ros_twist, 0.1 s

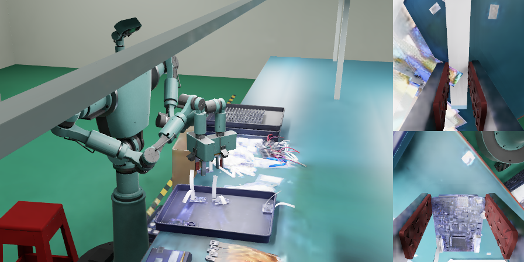R 377 -74 62, 1 0 -100, -76 65 -1, 40. L 403 107 12, 0 0 -100, -63 -77 0, 13. Camera 942 -1678 852, -32 88 -34, 94 34 0

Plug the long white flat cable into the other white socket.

right_twist: {linear: {x: 0.000, y: 0.000, z: 0.000}, angular: {x: 0.00, y: 0.00, z: 0.00}}
right_gripper: {position: 0.000}
left_twist: {linear: {x: -0.001, y: 0.007, z: 0.057}, angular: {x: 0.00, y: 0.00, z: 0.00}}
left_gripper: {position: 0.010}
